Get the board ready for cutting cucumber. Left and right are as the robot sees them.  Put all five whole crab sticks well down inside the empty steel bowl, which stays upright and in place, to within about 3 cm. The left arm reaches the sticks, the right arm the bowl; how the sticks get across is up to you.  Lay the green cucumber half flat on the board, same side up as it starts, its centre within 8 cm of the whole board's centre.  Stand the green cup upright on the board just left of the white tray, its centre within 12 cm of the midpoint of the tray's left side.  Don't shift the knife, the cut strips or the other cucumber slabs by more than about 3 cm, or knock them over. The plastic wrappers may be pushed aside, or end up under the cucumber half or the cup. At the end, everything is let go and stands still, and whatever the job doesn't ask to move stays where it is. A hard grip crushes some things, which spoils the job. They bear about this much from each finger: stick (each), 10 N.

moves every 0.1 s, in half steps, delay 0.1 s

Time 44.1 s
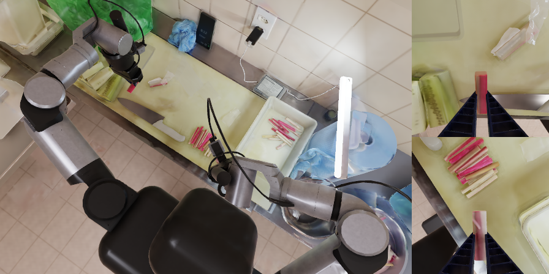C576 R517722274485594530589500545017e579628230 L430723356501600500587499451016e406636302

hold
R513498491 L516500483500494500500
R527496482 L533498468500490500500
R539496474 L549498458500490500500
R543498470 L553498454502486499500
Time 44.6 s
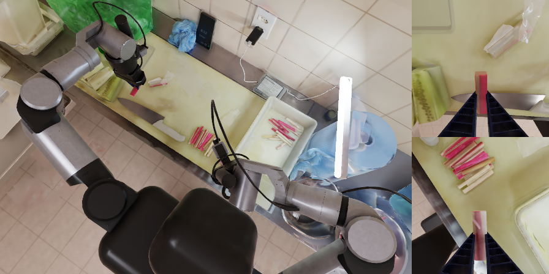C576 R521722272485594531589500546017e582627226 L434723352500600500590500457016e405635301

R545498469 L554498451502488499500
R545496469 L554498451500488500500
R545496469 L557498452499488498500
R545498469 L554498451499488498500
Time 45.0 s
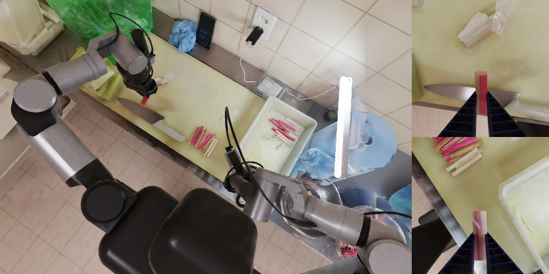C576 R532721265485594531589499546017e590626214 L446723340500600500595500470016e404634300

R543498470 L554498451500486500500
R543496470 L554498451502488499500
R545496469 L556498450502488499500
R545496469 L554498451500488500500
